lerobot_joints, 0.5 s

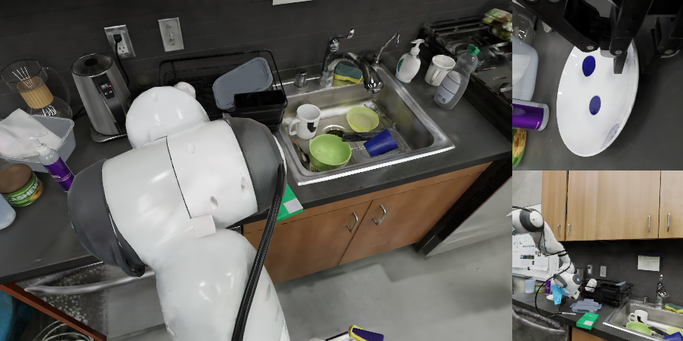R joints 9 25 -10 -123 92 131 -50, 613 123 148, 37 71 -60, -25 -55 -80, 21. Camera 0 19 927, 57 -21 -79, -34 -94 1
{"j1.pos": 9.2, "j2.pos": 25.3, "j3.pos": -10.3, "j4.pos": -122.9, "j5.pos": 92.1, "j6.pos": 131.1, "j7.pos": -50.4, "grip.pos": 23}

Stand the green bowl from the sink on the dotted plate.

{"j1.pos": 6.2, "j2.pos": 19.5, "j3.pos": -15.0, "j4.pos": -124.4, "j5.pos": 76.9, "j6.pos": 127.4, "j7.pos": -47.1, "grip.pos": 30}
